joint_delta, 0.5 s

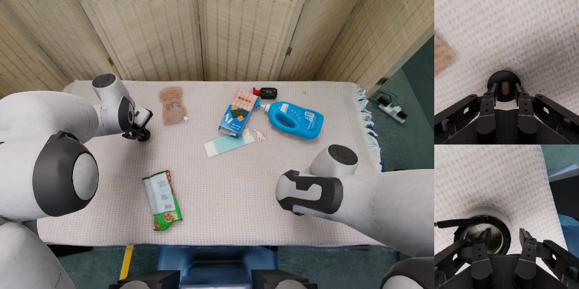R joints -7 1 -3 -163 5 154 55, 308 -302 53, -17 6 -98, -89 41 18, 47. L joints 2 35 3 -112 -4 146 80, 612 304 36, 0 -1 -100, -89 45 0, 28. Camera 157 -29 870, 43 1 -90, -1 -100 -1

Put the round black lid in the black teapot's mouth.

R502511502506506503485500 L493502504502504500482501
